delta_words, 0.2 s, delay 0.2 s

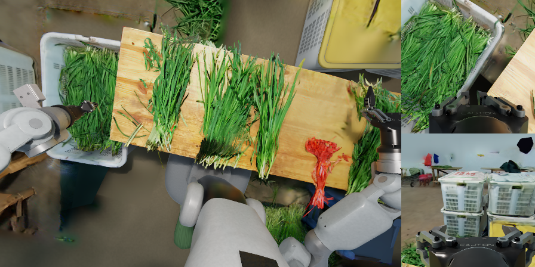R 527 517 44, 0 26 97, 100 -2 0, 101. L -405 659 -14, -7 99 16, 91 0 41, 16. Camera 723, -1 98 -18, 100 1 0

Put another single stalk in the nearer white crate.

L right 56 down 1 near 34 ccw 13 open 1
